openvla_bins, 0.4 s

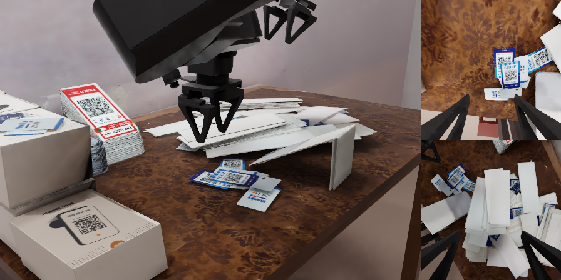R 159 -242 982, -37 91 17, -33 -30 89, 99. L 2 -17 767, -1 94 33, 55 -27 79, 69. Camera 358, -1 -94 -33

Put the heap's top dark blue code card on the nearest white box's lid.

128 128 128 128 128 128 255 167 167 163 127 98 115 178
